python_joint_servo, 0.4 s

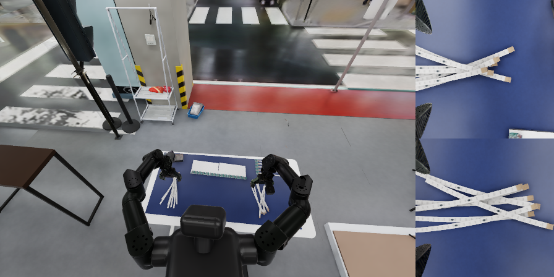R joints -84 -54 95 -65 58 -70 30, 446 -393 61, 0 0 -100, -1 100 0, 95. L joints -85 31 -93 -48 127 73 39, 513 249 67, 0 0 -100, -12 -99 0, 95. Camera -124 -23 1308, 65 0 -76, -2 -100 -2
right.servo_j([-1.460, -0.936, 1.661, -1.130, 1.016, -1.221, 0.516])
right.gripper.move(0.095)
left.servo_j([-1.476, 0.535, -1.617, -0.831, 2.224, 1.273, 0.680])
left.gripper.move(0.095)

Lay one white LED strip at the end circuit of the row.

right.gripper.move(0.094)
left.servo_j([-1.454, 0.551, -1.603, -0.815, 2.306, 1.232, 0.754])
